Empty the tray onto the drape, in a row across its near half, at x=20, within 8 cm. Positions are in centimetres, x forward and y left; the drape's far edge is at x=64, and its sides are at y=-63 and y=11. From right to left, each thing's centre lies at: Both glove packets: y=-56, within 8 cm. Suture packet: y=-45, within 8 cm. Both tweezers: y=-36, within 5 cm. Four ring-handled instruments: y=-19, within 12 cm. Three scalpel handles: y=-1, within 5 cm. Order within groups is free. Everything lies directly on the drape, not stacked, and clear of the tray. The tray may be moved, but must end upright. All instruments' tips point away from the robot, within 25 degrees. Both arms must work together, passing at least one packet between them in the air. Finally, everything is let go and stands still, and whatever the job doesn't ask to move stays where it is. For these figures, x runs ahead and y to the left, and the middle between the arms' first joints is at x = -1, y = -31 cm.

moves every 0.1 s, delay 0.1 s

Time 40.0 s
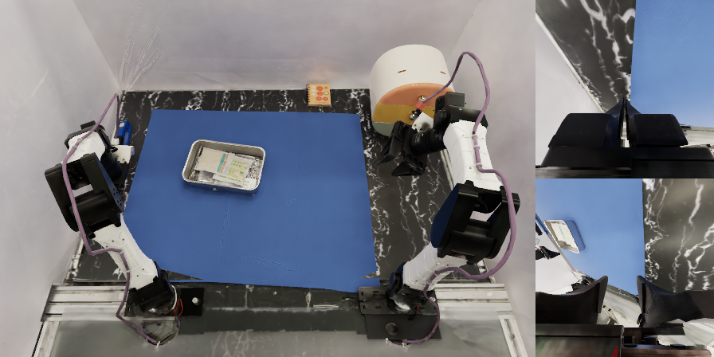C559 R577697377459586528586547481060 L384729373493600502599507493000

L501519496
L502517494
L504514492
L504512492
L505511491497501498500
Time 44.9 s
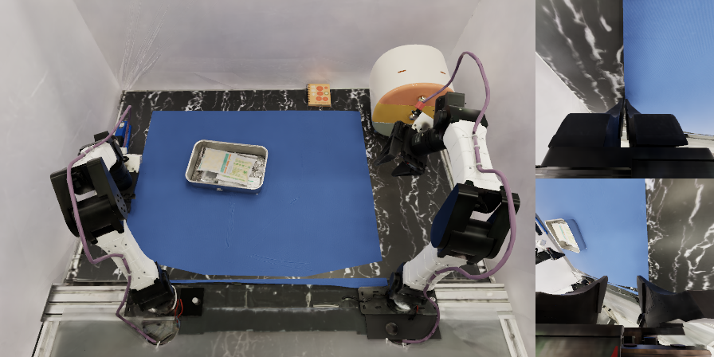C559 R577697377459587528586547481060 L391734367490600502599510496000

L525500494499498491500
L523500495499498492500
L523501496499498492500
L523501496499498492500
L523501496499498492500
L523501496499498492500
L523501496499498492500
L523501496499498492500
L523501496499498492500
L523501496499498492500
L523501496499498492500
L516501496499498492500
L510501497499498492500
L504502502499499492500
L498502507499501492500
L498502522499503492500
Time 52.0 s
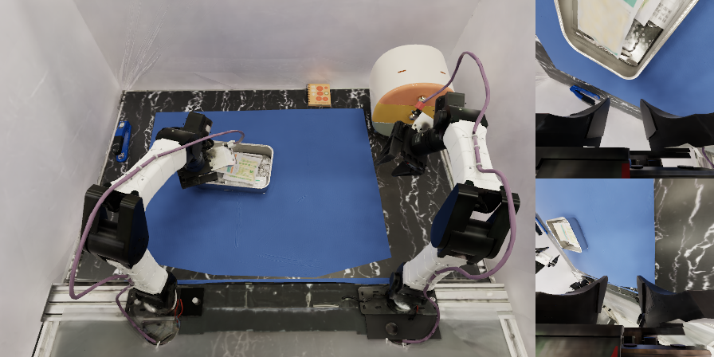C559 R577697377459587528586547481060 L441710382496593537515538409059

L552476515521545503500
L539493519516531501500
L528507522511520499500
L520511524508510497500
L516513523507506497500
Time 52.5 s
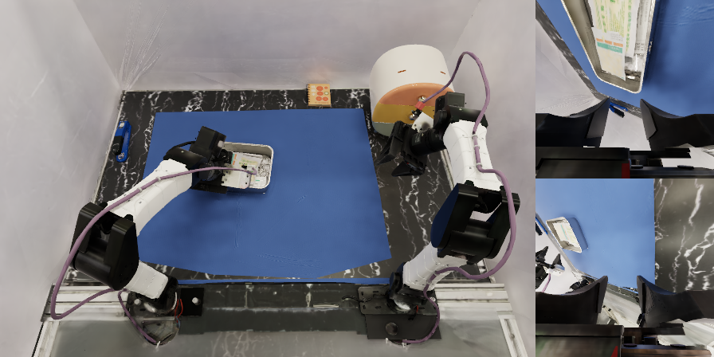C559 R577697377459587528586547481060 L452711385508587549481549415059

L514507517505504496500
L512499512505503496500
L511493510505502496500
L510492508505502496500
L509493507504502496500
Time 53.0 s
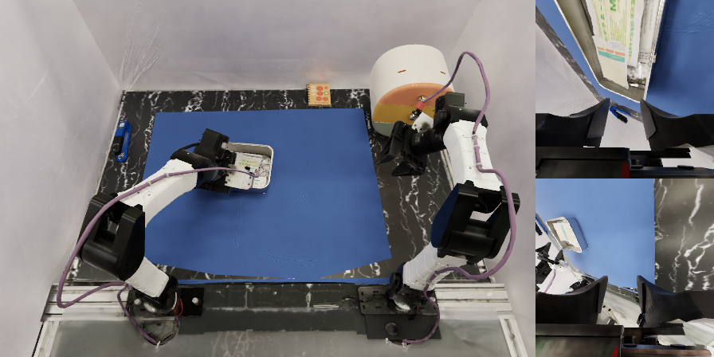C559 R577697377459587528586547481060 L453714388509586550479550416059

L509493506503502496500
L508494504503501497500
L506495503502501497500
L504495503
L503496501
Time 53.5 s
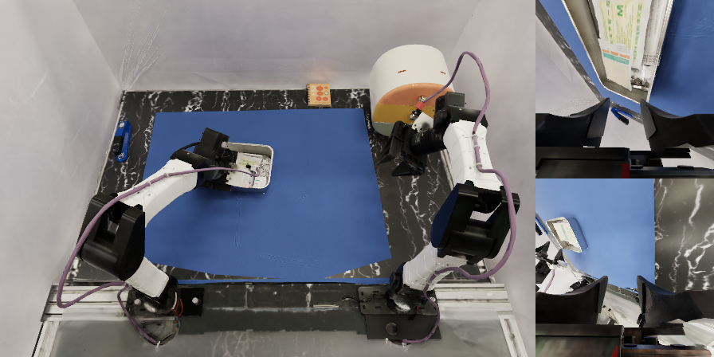C559 R577697377459587528586547481060 L455713389512585551479553418059

L502497501
L501497501
L501497500
L500497500
L500497500
L500497500
L500497500
L500497500
L500498500
hold
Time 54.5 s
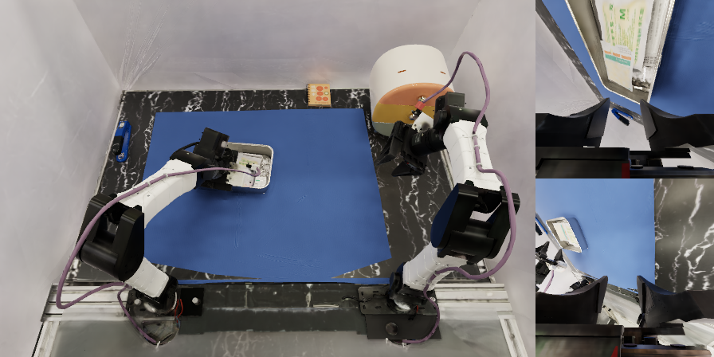C559 R577697377459587528586547481060 L455713389513585552480553418059

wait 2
L501506506
L502512511
L503518516
L504524519
L503524519
L503520518
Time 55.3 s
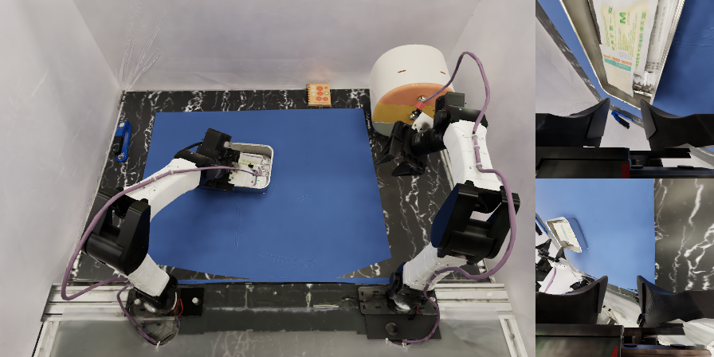C559 R577697377459587528586547481060 L457718392512585551479552417059

L503516518
L503516517
L502517517
L501518517
L500513521501497500500
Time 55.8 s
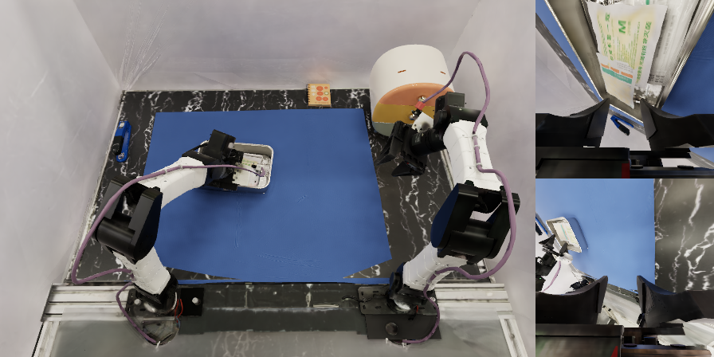C559 R577697377459587528586547481060 L458724395513585551479553418059

L499508525501494500500
L498503526501494500500
L495502524501494500500
L492504514500495501500
L490507508499496502500
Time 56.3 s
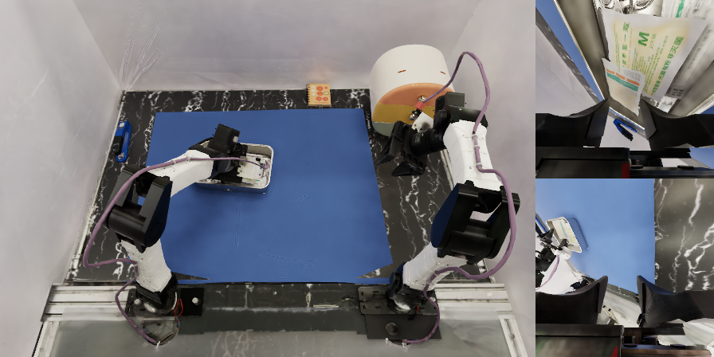C559 R577697377459587528586547481060 L461724402513584553481554418059

L490502508501496502500
L491498510504496501500
L491492514507496501500
L492486519510496500500
L492480523512496500500
L492476526514497499500
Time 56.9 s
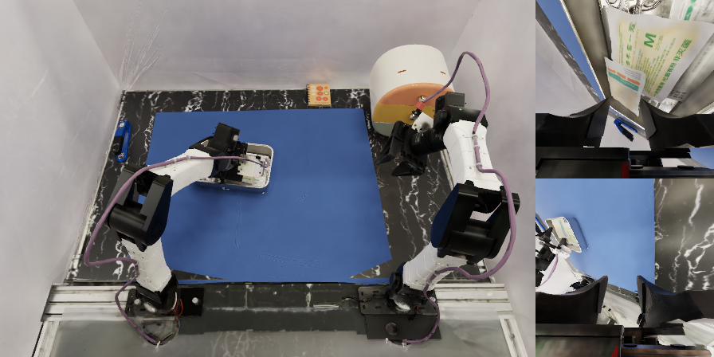C559 R577697377459587528586547481060 L461724404514582555482557420059

L493474527515497499500
L493473527515497499500
L492478520513497500479
L491485512510497501479
L490491506507497501460
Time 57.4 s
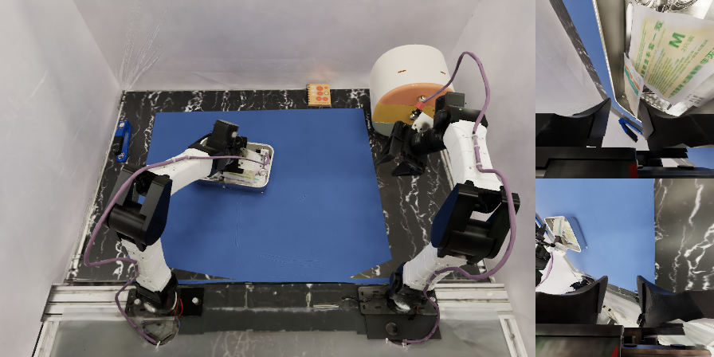C559 R577697377459587528586547481060 L462719409516576564485565426040

L489498500505497502473
L488505495503498502468
L488508493501498503485
L489506496502498502491
L491499500503498502494
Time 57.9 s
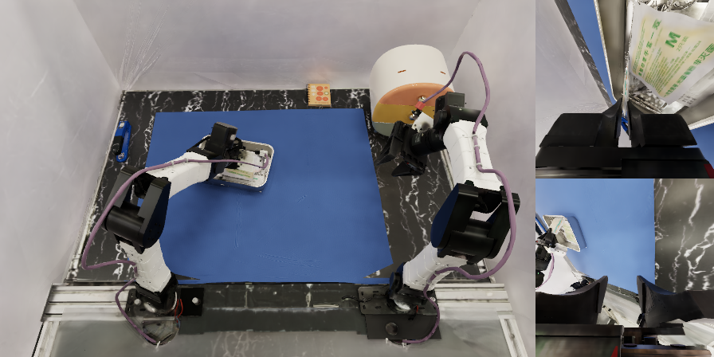C559 R577697377459587528586547481060 L461720408516574565485567427007

L491497500503498502494
L491496499502498502494
L491494498502498502494
L491494498501498502494
L490483493501498503494
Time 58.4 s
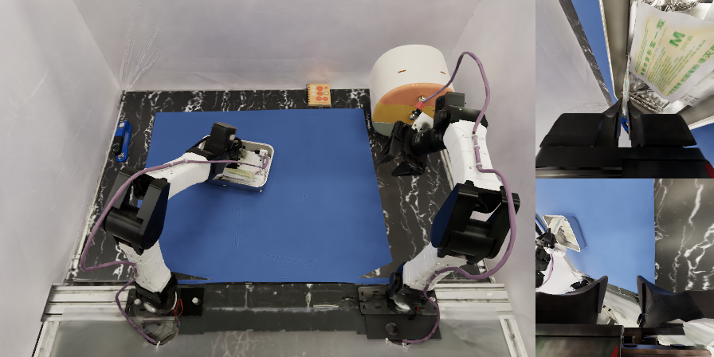C559 R577697377459587528586547481060 L461718408516573567486568429006

L490473488500498503494
L490463485500498503494
L490456484500497503494
L491464490500497503494
L492475494499497503494
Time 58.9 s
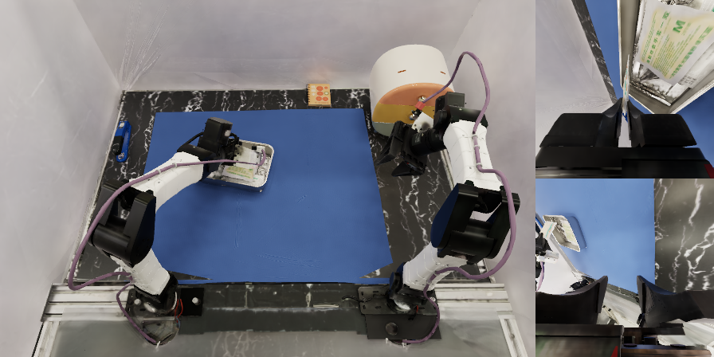C559 R577697377459587528586547481060 L460705405516571568486570430006

L493490496498497503494
L493499497497497503494
L493500498498497503494
L494498500499498502494
L495497501500498502494
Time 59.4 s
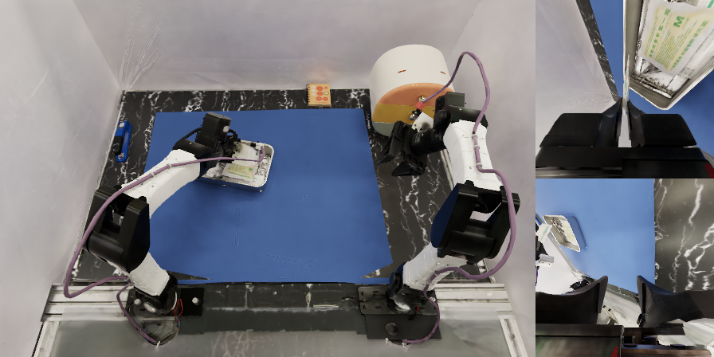C559 R577697377459587528586547481060 L459703403515573566485568428006

L496496502
L496497502
L496498502
L497501501
L498501500
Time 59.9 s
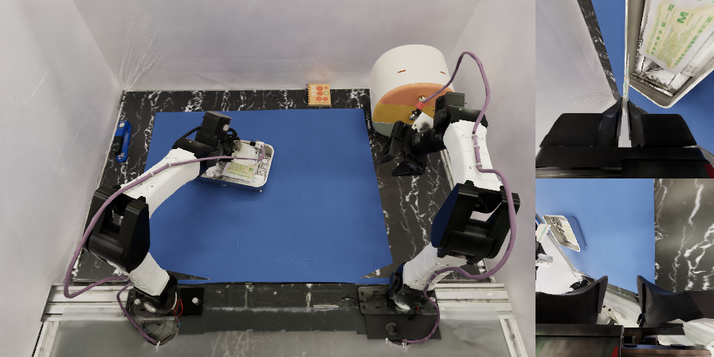C559 R577697377459587528586547481060 L458702403513573567485568429006

hold
hold
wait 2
R481497497499503510500 L511495489504504497494
R462494494499506520500 L523488478508508495494
R444491491498509530500 L532483468512511493494
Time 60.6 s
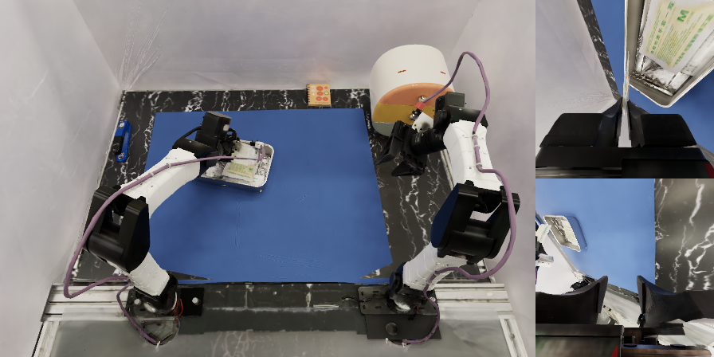C559 R575697377456585528583551478060 L459701402514572568484569430006

R434486489499510535500 L538479462515514491494
R429477493502511538500 L539479467516514490494
R430474496503512539500 L538483471516513489494
R431473498503513540500 L544487476515514488494
R432472500503513541500 L548489478515515486494
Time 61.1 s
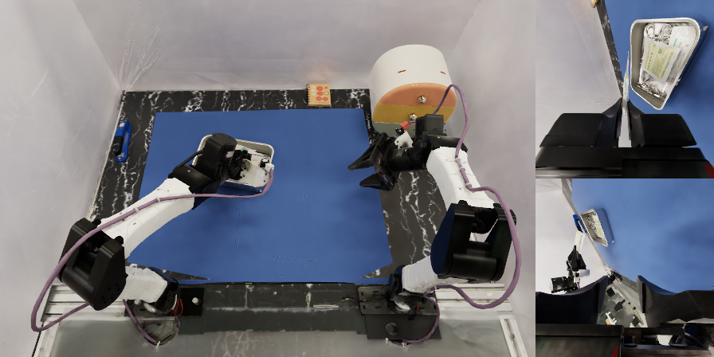C559 R552697371431564534554577465060 L473693388534557574481582446006

R433470502503513541500 L552488481516516484494
R435466503504513542500 L553487483517517483494
R438463507505513541500 L542488488513512486494
R440462508506513541500 L532488492509508489494
R446465513507512532500 L518491497506504493494
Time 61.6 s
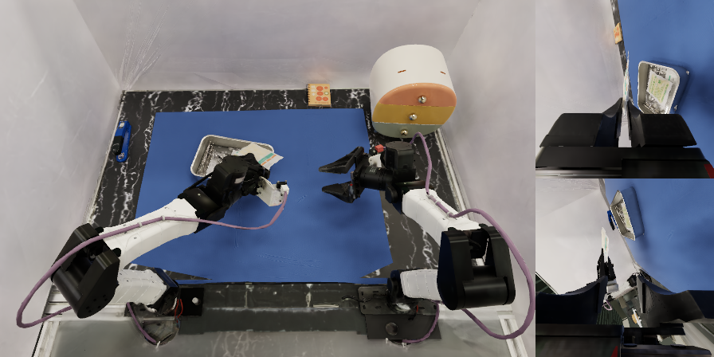C559 R530696369417535543517590459060 L489690381553541574484591462006

R453469517507510524500 L510498498503502495494
R462474522506509517500 L505502499501501496494
R474476526507508511500 L504504499501501497494
R486478523508508508500 L504505498500502497494
R491479517508506506500 L504505498
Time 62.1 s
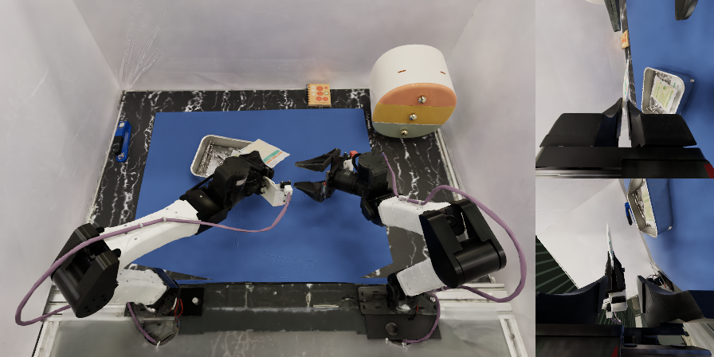C559 R515695374415522548500591458060 L491687381555537575487592464006

R495480509507504505500 L503507498
R497482507507503504500 L502508498
R497484506506502503500 L502507498
R496484505506502503500 L502504498
R496486504505501503500 L502501499
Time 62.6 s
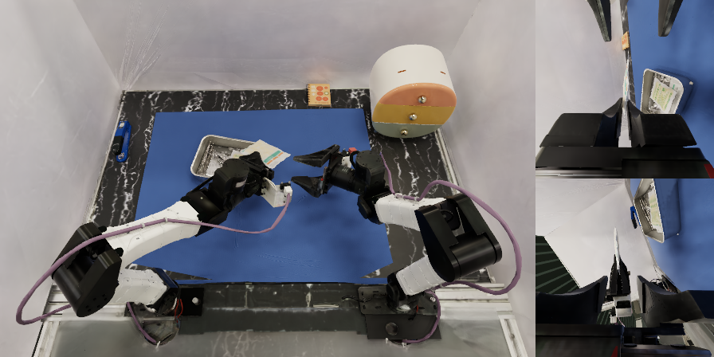C559 R515692375416518550497592461060 L491689381556536574488593464006

R497489503504501502500
R499494502
R500498501
hold
hold
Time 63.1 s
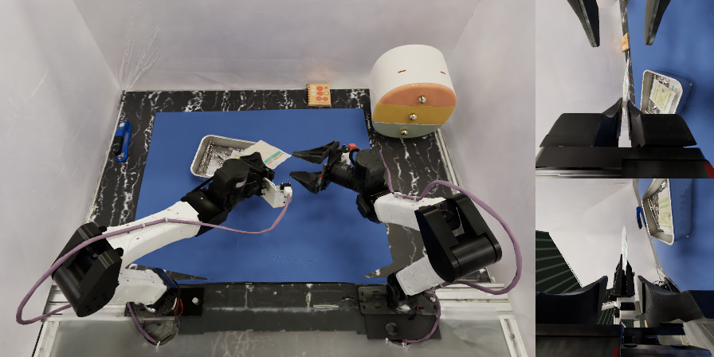C559 R514689376416515552494593465060 L492689380557536574488593464006

hold
R495505504500500500489
R491509510499500500489
R485510515499500500488
R483511517
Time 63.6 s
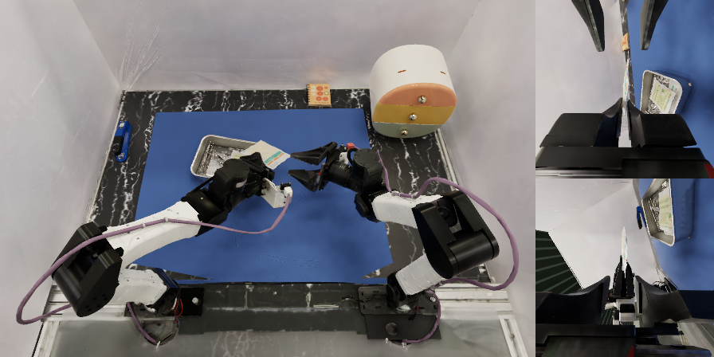C559 R512691378416515551495593464049 L492689380557536574488592464006

R481507516
R480504515
R484503512
R489504510
R495504506500501500460
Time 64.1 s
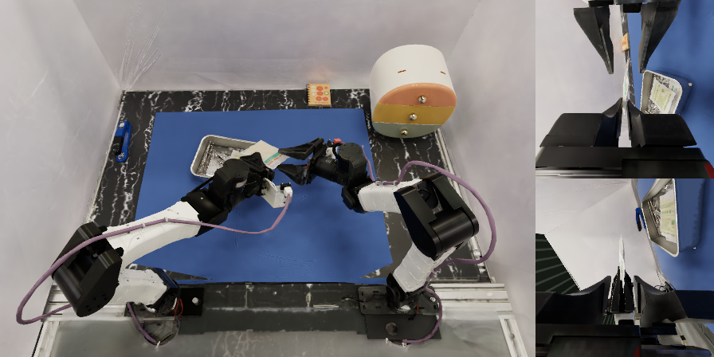C559 R504692383415515551495593464046 L492689380557536574488592464006

R498504504500501500460
R500503502500501500467
R500504501
R500504501
R500504501
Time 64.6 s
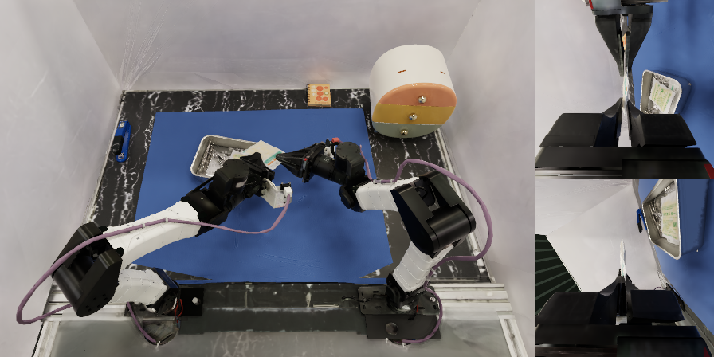C559 R504692384416514552494593464004 L492689380557536574488592464006

R500504501
R500504501
R500504500
R501503500
R501503500
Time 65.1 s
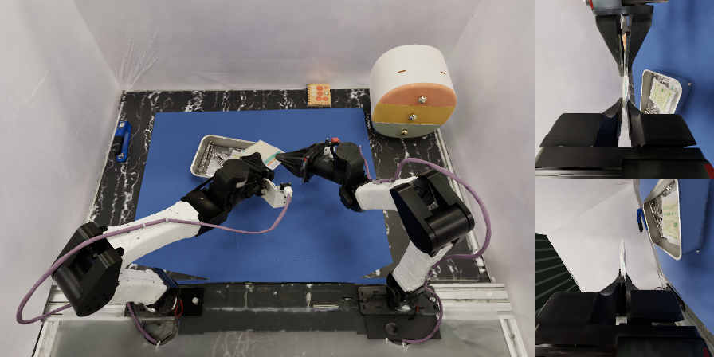C559 R504693384416514552494593465004 L491690380556537574488592464006

R501503500
R501503500
R501503500
R501503500
R501503500
R501503500
R501503500
R501503500
R501503500
R501503500
R501503500
R501503500
R500503500
R501503500
R501503500
R501503500
R500502500
R500502500
R500502500
R501502500
R501502500
R501502500 L500498500501500500516
L500498500501500500516
L500498500501500500514
R499497498 L500498501
R498494497501497502498 L499498501
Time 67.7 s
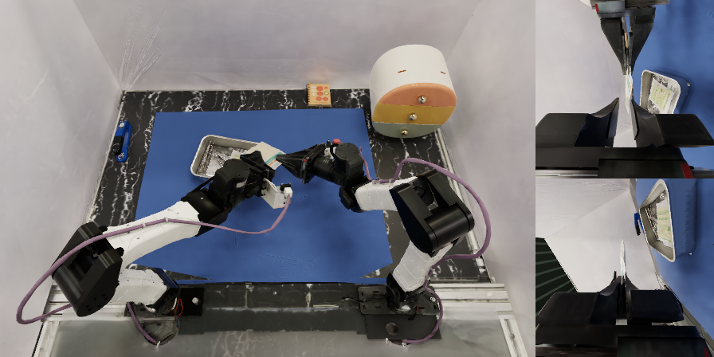C559 R505695385417517553496593464004 L492690380557537574487592463021

R498494497501497502498 L499498501
R497494497501497502498 L499498501
R497494497501498502498 L499498501501499500518
R498494498 L499498501501499500518
R498494498 L499499501501499500513
R499494499
